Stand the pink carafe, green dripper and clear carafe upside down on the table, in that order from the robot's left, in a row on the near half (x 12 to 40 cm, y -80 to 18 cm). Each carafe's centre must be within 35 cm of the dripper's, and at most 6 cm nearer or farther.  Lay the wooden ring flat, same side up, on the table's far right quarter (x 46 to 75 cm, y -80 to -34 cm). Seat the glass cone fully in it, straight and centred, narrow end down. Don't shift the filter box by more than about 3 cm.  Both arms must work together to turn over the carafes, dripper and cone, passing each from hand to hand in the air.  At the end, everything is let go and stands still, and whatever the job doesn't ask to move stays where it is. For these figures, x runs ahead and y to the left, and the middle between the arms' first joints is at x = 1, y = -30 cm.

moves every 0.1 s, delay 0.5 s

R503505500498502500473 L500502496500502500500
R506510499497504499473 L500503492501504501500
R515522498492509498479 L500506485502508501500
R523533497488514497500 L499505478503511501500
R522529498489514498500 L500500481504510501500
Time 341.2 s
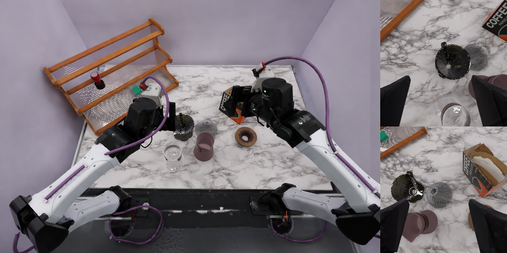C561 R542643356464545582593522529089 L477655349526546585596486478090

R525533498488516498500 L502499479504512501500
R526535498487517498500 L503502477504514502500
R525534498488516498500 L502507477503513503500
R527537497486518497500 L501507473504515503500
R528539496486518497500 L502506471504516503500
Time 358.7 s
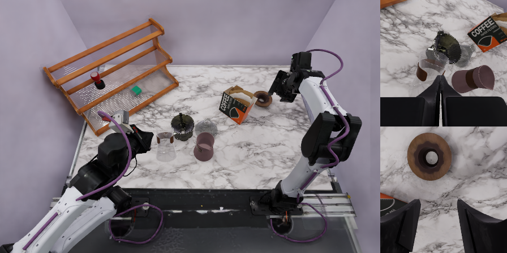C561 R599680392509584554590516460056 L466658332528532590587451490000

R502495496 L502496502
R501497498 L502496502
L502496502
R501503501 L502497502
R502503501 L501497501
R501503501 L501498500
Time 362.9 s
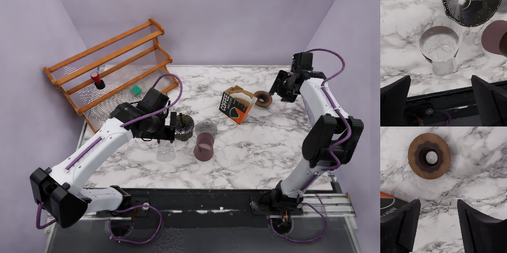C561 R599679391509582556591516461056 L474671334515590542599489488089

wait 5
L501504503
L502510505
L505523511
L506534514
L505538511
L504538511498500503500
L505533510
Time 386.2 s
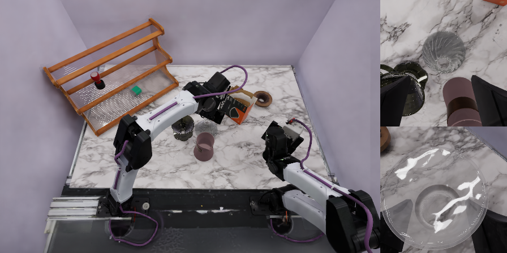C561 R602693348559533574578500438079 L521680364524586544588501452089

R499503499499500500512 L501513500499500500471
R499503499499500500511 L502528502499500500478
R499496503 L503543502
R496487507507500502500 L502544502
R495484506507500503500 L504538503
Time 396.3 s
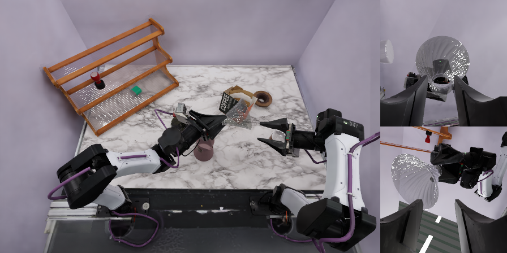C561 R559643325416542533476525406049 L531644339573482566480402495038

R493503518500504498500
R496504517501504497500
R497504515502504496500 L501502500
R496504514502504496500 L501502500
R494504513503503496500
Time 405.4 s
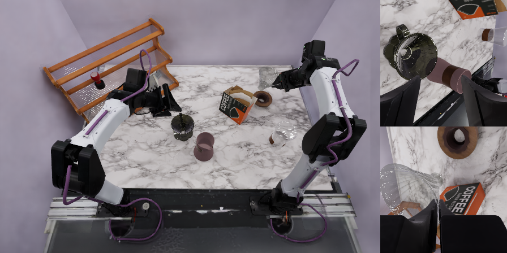C561 R593667395498587550524549416004 L486668362567563539571431489059

R515511511505503489497 L486524499494503512500
R514512510504503490496 L488523499494503511500
R513510509504503491496 L489522497494503510500
R512507509504503491497 L491520496494503509500
R512506509504503492497 L492520496494503509500
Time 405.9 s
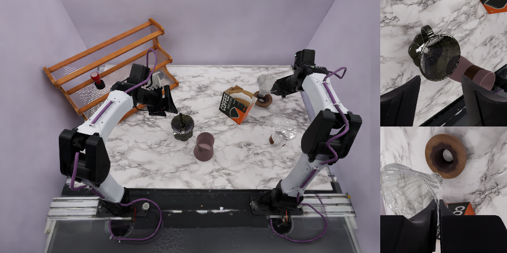C561 R596678396507587550531545416004 L481674364557574534582444485059

R511506508503503492496 L493520496494503508500
R511507507503504492496 L492520496494503508500
R511505507503504492496 L493517494494502506500
R511503506503504493497 L495515494494502505500
R511500507503503493496 L496513493494502504500
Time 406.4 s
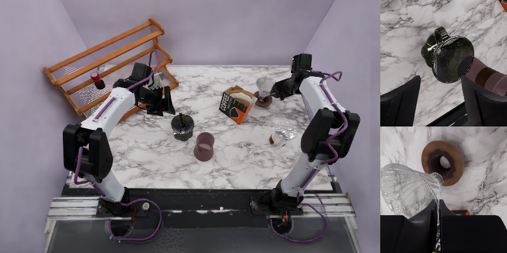C561 R597682397509586550532545417004 L478678366551580533586452484059

R511498507503504493497 L497512493494502503500
R511499506503504493497 L498512493494501503500
R511499506503504493496 L498512493494501503500
R510499505502503494496 L498511493494501502500
R508498503502503495497 L499507495496501502500
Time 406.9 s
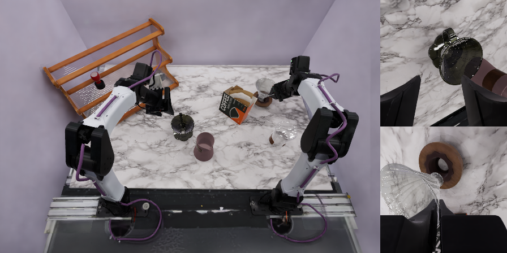C561 R597685397510586551532545417004 L477680367547582532588456483059

R506498502501502497497 L499503497
R503499501
hold
hold
hold
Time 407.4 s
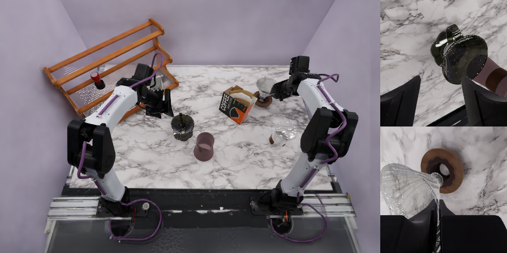C561 R599685399514584552533546417004 L476683365545585528589458484059

hold
hold
hold
hold
hold
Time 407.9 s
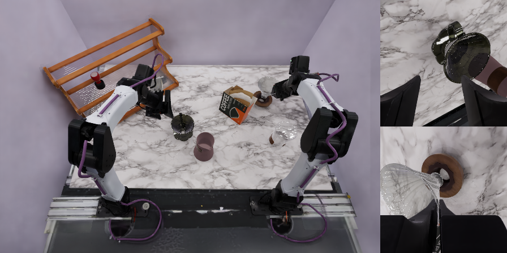C561 R600685399517583552533545417004 L476683365545585527589458484059

hold
R499503499
R499507500
R499514500
R499519500
R499520501
R499515503
R500512505
R500510505
R500511504
R499513502
R499511502
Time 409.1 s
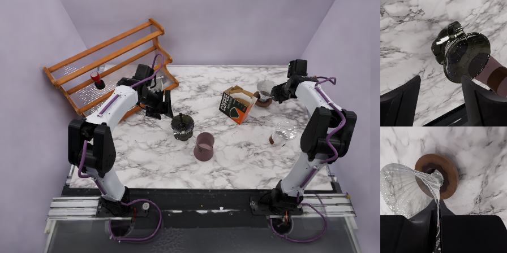C561 R600690398517584551532544416004 L476683365545585527589458484059

R499510502
R500508503
R500507502
R500506502
R499505501
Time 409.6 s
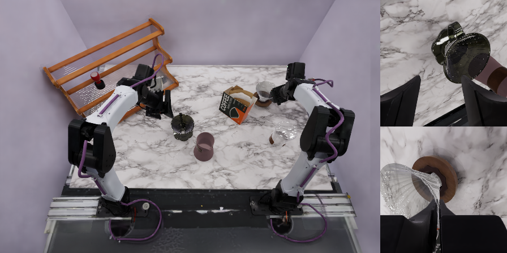C561 R600693399517584552533545417004 L476683365545585527589458484059

R500504501
R500504501
R499504501
R500504500
R500503500
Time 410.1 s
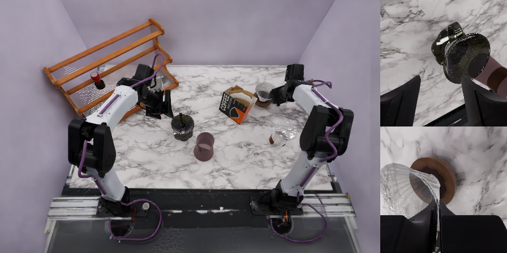C561 R600694399517584552533545417004 L476683365545585527589458484059

hold
hold
hold
R500501499500500500532 L505507498500500499485
R500501499500500500532 L509514497500500499485
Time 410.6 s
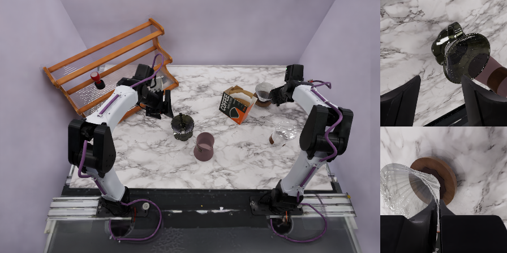C561 R600695399517583552533545417004 L476683365545585527589458484059

R500501499499500500527 L515527495499500499489
R500502497 L519539492
R500502496 L515535494
R500502497 L511530498
R500502497 L507526501
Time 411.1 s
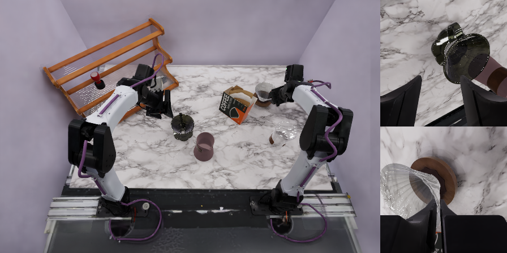C561 R600695400517583553533546417020 L477683365545585528589458483051

R501496494 L503523500
R502490492 L500522498496498501500
R503481490 L498520497496498502500
R505474490 L498519496495499502500
R505468491 L498520494495499502500
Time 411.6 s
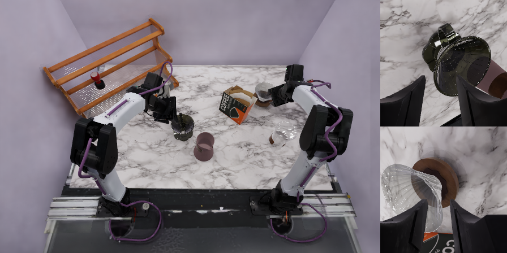C561 R600695400517583554533547418035 L483691363547584528588457480045

R506462493504500499500 L498520494494499502500
R507460496506500499500 L498518494494499502500
R507463498506500499500 L499512496496499501500
R506466500506499498500 L499505497
R506467500506499498500
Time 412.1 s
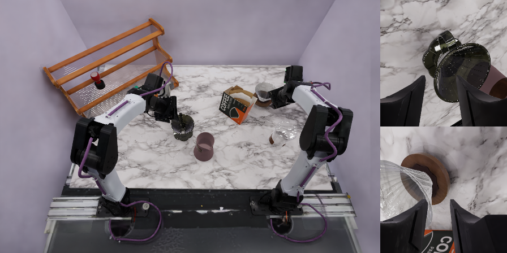C561 R600697396516586548532542415035 L484691365547583531588457481045

R506466500506499498500 L500497500
R506464500506500498500 L501496502
R507465501506500498500 L501496502
R506468502506500498500 L501496502
R506471503506500499500 L501496501
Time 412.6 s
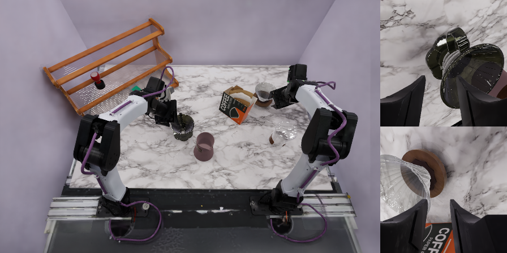C561 R600693393516586548532541415035 L483697363545585526589458484045

R505473503506500499500 L500496501
R505473504506500498500 L500496501
R505472504507500498500 L500496501
R504474505506500498500 L500496501
R503481503505500499500 L500496501
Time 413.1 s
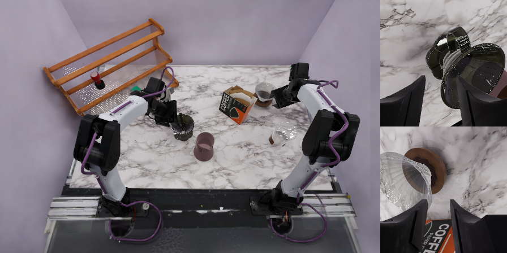C561 R601690392516587548532541415035 L483697363545585526589458484045

R502493502 L500496501
R500504499 L500496501
R500508499 L500496501
R500508499 L500497501
R500508499 L500497501
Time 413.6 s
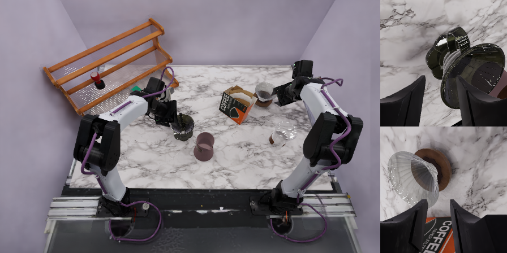C561 R602684393516584552533545417035 L483697363545585526589458484045

R500508499
R500508499
R500508499
R500507499
R500507499
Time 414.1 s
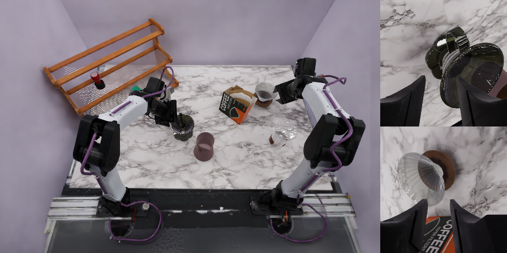C561 R602681394517583554533547418035 L483697363545585527589458484045

R499507499498500500510 L501499500500500500460
R499507499498500500510 L501500500500501500460
R499505499499500500508 L501499500500500500467
R499503499 L500500501500500500495
hold
R499498501
R500497502
R500497502
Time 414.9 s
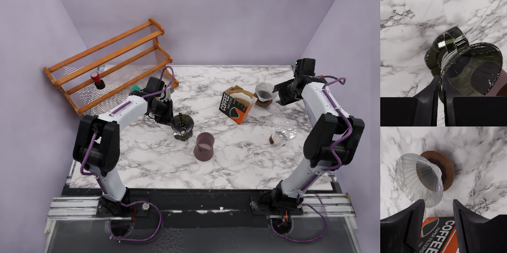C561 R602683394517583553533546417044 L483696363545585527589458484005

R500497502
R500497502
R500497501 L500495500
R500497501 L500490499
R500498501 L501478500501501500496
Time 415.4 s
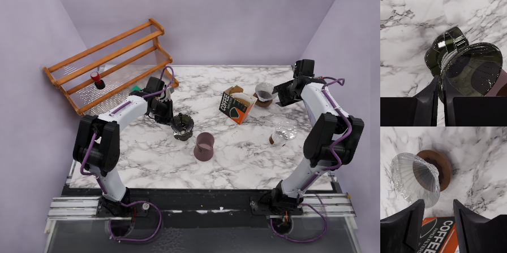C561 R602684393516584552533545417044 L483696363545585527589458484005

R500498500 L501469500503502501496
R500498500 L503466502508505502496
R500498500 L506466503513508503496
L508472504518511504496
R500498500 L510478507522513505496
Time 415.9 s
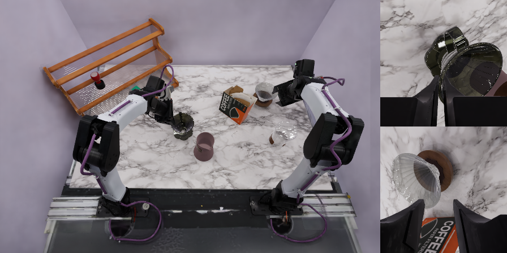C561 R602684393517584552533545417044 L483695364545585527589458484005

L510480510524514505496
L511480513527514505496
L510482512527514505496
L510484510527514506496
L510484509528514506496
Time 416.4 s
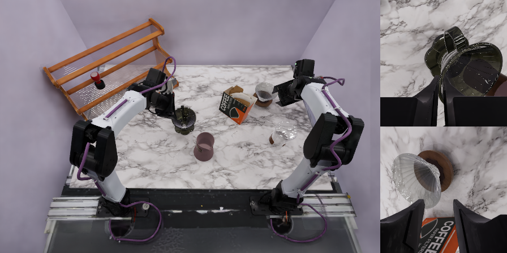C561 R602684393517584552533545417044 L486684365546582533588462473005

L511483509528514505496
L511482508529513505496
L512479508529513505496
L512479508530513505496
L513477507530514504496
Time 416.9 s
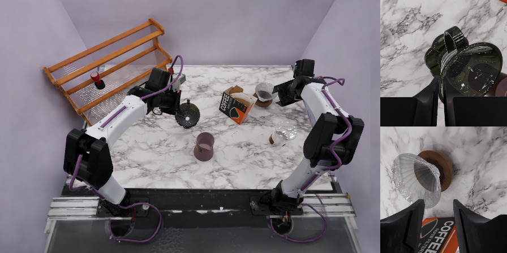C561 R602684393517584552533545417044 L490676367549574547583477449005

L512478506530513504496
L512477505530513504496
R498493498500498501500 L513476504531513504496
R495487496500495502500 L514475503531513504496
R489475490500490504500 L513476502530513503496
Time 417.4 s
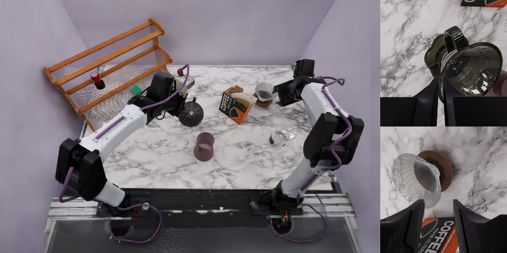C561 R602684393517584552533545417044 L495669367554562557573499432005

R483462486501486506500 L512477501528512503496
R484458486502486506500 L509480501524509502496
R480456482502484506500 L510481499523509501496
R476461477500482507500 L510482498522509501496
R474466474498481508500 L510484496522510501496
